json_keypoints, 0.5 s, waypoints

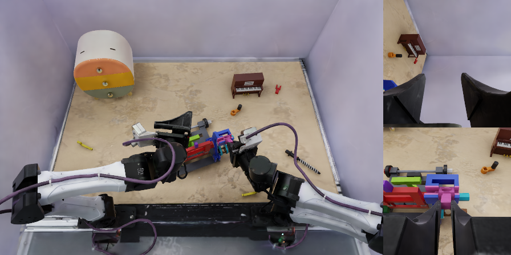R 212 -131 182, 92 35 -19, 36 -93 -1, 14. L 232 24 302, 99 -9 -14, 13 -10 99, 52. Camera -162 13 966, 49 -1 -87, -1 -100 0
{"right": {"points": [101.9, -173.3, 205.7, 205.9, -115.4, 182.6, 217.9, -147.0, 182.1]}, "left": {"points": [113.5, 34.4, 318.6, 236.5, 20.2, 338.0, 227.4, 27.6, 266.8]}}

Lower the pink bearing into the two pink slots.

{"right": {"points": [101.8, -172.7, 206.5, 203.2, -107.9, 183.8, 220.5, -153.6, 183.3]}, "left": {"points": [113.5, 34.4, 318.6, 236.6, 20.2, 338.4, 227.4, 27.7, 266.4]}}
